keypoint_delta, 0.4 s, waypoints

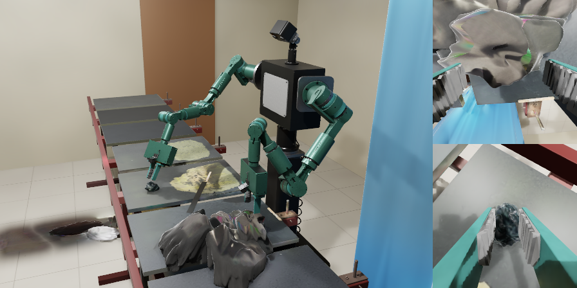R -307 788 1708, -33 84 -43, -80 0 60, 24. L 137 736 1341, 0 100 1, -31 -1 95, 80. Camera 863, 0 34 94, 100 0 0

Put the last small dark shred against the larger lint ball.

R622526481546525545546526529 L500500500
